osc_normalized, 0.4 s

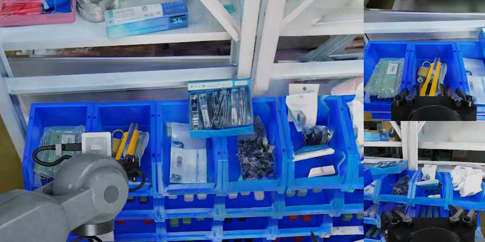R 531 -224 84, 95 12 -27, 13 -99 3, 89. L 684 152 89, 66 -1 -75, 0 -100 2, 41. Camera 138 56 968, 58 -2 -81, -4 -100 0

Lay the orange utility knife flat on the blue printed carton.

[0.000, 0.000, 0.000, 0.000, 0.000, 0.000, -1.00, 0.002, -0.032, -0.023, 0.000, 0.000, 0.000, 0.06]
